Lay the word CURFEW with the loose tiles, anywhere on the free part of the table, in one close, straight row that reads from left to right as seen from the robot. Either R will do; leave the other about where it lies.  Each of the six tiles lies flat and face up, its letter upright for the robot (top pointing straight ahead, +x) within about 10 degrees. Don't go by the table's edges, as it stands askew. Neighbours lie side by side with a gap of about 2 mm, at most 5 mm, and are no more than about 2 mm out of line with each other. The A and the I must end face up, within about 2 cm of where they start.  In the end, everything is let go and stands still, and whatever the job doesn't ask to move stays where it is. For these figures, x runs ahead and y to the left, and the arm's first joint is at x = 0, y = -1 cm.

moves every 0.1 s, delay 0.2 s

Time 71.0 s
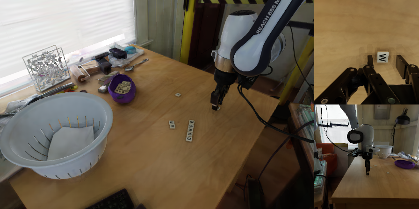C540 R563629402500600501440501420042e608469360

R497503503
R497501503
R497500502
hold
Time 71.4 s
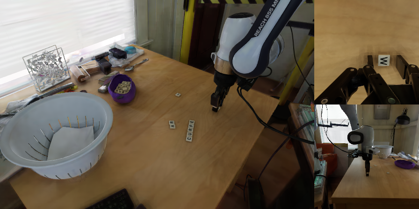C540 R563630403501600500440501420042e607470361

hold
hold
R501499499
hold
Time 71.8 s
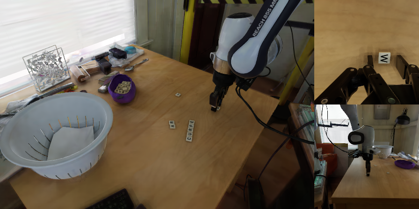C540 R562630403501600501440501420042e607470361

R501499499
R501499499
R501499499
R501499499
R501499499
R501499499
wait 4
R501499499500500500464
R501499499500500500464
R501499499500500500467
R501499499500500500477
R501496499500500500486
